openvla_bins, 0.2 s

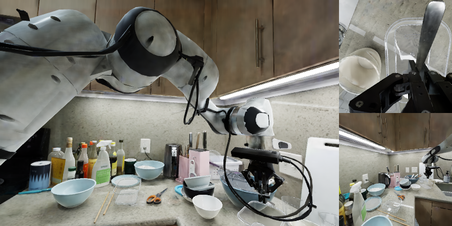R 324 296 508, 0 100 -9, -65 7 76, 9. Camera 405, 4 -100 6

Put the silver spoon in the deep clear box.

130 130 127 129 128 127 1
